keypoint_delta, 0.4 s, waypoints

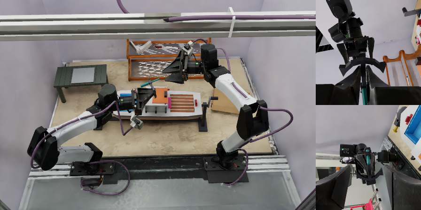R 36 812 886, -97 14 18, 18 95 24, 61. L -21 848 809, 99 -2 12, -1 97 25, 8. Camera 1172, 0 75 66, 100 0 0

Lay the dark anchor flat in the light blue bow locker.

R498492494499496493500505495 L497491499502478495499494498
